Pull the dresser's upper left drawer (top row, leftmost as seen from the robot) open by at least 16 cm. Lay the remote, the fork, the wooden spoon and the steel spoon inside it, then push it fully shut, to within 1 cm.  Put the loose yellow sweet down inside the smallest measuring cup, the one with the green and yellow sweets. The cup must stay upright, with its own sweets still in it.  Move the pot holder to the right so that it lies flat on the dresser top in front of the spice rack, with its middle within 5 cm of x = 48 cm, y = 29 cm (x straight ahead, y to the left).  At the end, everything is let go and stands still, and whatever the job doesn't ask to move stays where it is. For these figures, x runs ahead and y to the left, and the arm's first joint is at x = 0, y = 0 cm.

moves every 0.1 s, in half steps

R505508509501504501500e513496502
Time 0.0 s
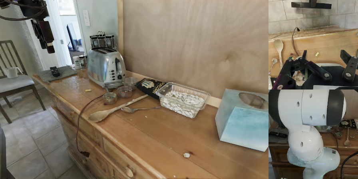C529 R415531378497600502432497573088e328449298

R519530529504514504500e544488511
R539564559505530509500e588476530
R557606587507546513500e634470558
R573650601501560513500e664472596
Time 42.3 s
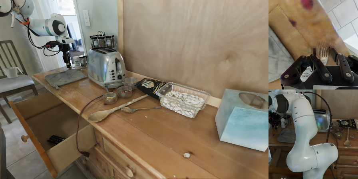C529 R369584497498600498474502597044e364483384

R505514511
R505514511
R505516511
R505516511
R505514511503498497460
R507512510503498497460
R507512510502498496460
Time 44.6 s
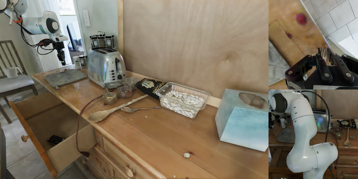C529 R360581499499600501472498596021e361481383

R341434416496508498490
R375448376496520498490
R412460342496534498490
R458472312497546500490
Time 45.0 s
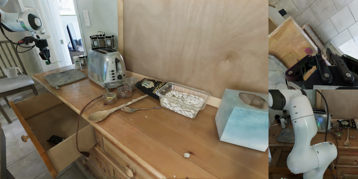C529 R336575486500600500481500598021e353469374

R488478292499554501490
R503482281500558500490
R509482275500562500490
R509484272501562499490
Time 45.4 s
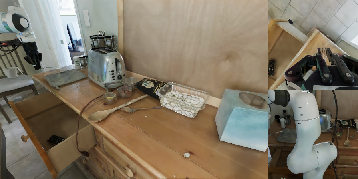C529 R333576461499600498507502600021e350456357

R509484275501562499490
R514500281503560497490
R517514290504556499490
R529546314504546499490
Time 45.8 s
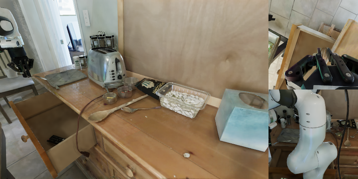C529 R333579433499600498533502594021e346447338

R538572338504536499490
R549600374504522499490
R557618403503514500490
R566628427501506501490
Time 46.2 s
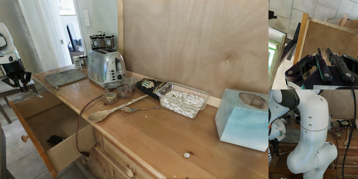C529 R339595415500600500542500591021e346446334

R570638443
R573634461500496500490
R574630471499494501490
R576622481499490501490
